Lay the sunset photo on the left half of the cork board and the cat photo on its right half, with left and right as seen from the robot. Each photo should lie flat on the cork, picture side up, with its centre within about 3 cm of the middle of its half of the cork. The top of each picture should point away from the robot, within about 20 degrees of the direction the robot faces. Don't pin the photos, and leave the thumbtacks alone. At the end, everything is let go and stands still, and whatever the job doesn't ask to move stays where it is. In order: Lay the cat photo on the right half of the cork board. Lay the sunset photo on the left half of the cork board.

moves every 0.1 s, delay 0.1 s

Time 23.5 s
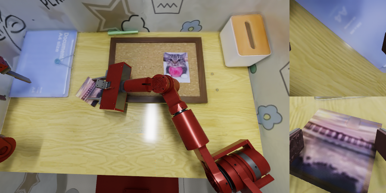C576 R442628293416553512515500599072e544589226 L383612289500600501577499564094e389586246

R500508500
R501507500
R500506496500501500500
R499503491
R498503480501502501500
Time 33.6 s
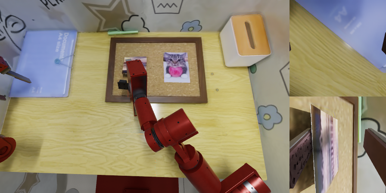C576 R483617312473551582502415553058e552602208 L383612289500600501577499564094e389586246

R500500500500500500515
hold
hold
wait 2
R500499492
R500499484
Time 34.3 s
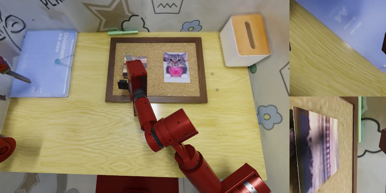C576 R483616312473551582502415553082e552602208 L383612289500600501577499564094e389586246

R500493484500500499509
R500485488500500500509e506500508
R500483495500500500505e508498516
R501484501
R501476495
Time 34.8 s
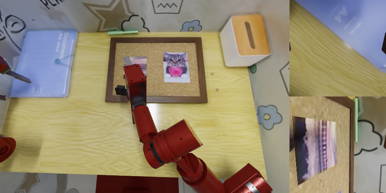C576 R483611306473551582502415553092e553602209 L383612289500600501577499564094e389586246

R500467488
R499479492e500496511
R499495498e506498510
hold
hold
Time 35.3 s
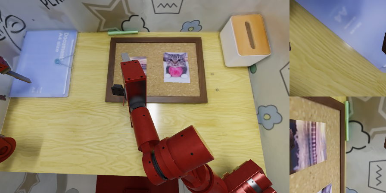C576 R483602303473551582502415553093e552600212 L383612289500600501577499564094e389586246

hold
hold
hold
hold
hold
